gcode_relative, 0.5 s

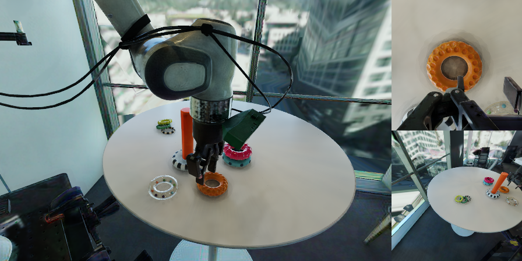R 482 -135 72, 0 0 -100, -96 -29 0, 53. Camera 212 -419 417, 55 68 -48, 78 -63 1

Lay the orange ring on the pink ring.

G91 G1 X0.5 Y1.2 Z-38.3 A0.0 B0.0 C0.0 S52.1
